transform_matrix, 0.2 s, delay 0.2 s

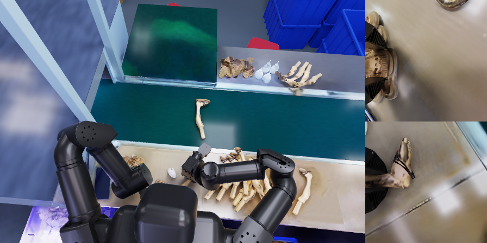R 292 -72 20, 0 -1 -100, -52 -85 0, 21. L 285 222 22, 31 30 -90, -62 78 5, 43. Camera -5 -37 1158, 47 2 -88, 8 -100 2
right matrix: 0.854 -0.521 0.000 0.292 -0.521 -0.854 -0.005 -0.072 0.003 0.004 -1.000 0.020; gripper: 0.021
left matrix: -0.720 -0.623 0.307 0.285 -0.547 0.781 0.301 0.222 -0.427 0.049 -0.903 0.022; gripper: 0.043

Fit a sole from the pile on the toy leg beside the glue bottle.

right matrix: 0.854 -0.520 0.002 0.291 -0.520 -0.854 -0.002 -0.073 0.003 0.001 -1.000 0.029; gripper: 0.000
left matrix: -0.721 -0.624 0.300 0.284 -0.550 0.780 0.299 0.221 -0.421 0.050 -0.906 0.032; gripper: 0.000
